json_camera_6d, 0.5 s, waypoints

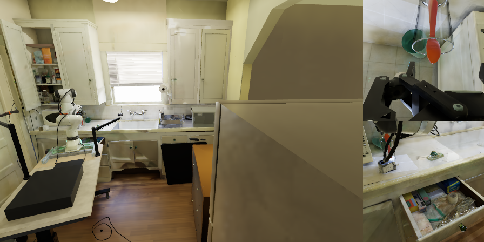R -1562 -88 2574, -25 39 89, -95 9 -31, 84. Camera 1070, 0 -95 -30
{"arm": {"position": [-1.562, -0.088, 2.574], "rotation": [0.202, 0.916, -0.346, -0.948, 0.093, -0.306], "gripper": 0.084}}

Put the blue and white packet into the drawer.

{"arm": {"position": [-1.556, -0.089, 2.556], "rotation": [0.207, 0.907, -0.366, -0.949, 0.096, -0.300], "gripper": 0.084}}
